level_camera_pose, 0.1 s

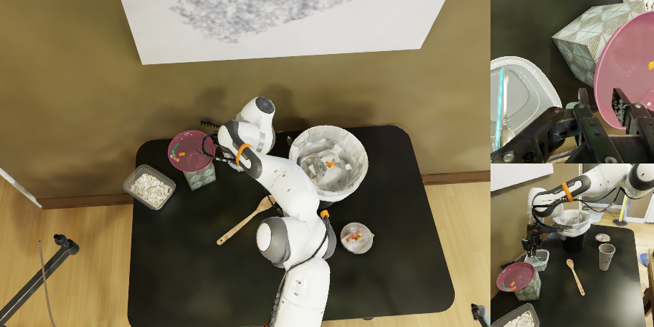R -96 1401 791, -45 89 5, -89 -45 8, 30. Camera 1602, 0 89 46, 100 0 0
R476850448455589505411455508030

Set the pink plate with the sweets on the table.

R474853449453588504412453509030
